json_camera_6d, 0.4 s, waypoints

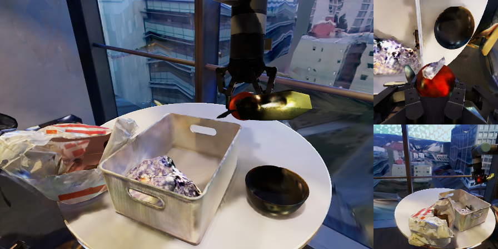R 134 -43 541, -1 98 20, 90 9 -43, 53. Camera 534, -2 -88 -47
{"arm": {"position": [0.134, -0.043, 0.541], "rotation": [0.438, -0.182, 0.881, 0.899, 0.095, -0.427], "gripper": 0.053}}

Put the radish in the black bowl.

{"arm": {"position": [0.177, -0.067, 0.528], "rotation": [0.440, -0.160, 0.884, 0.898, 0.060, -0.436], "gripper": 0.013}}
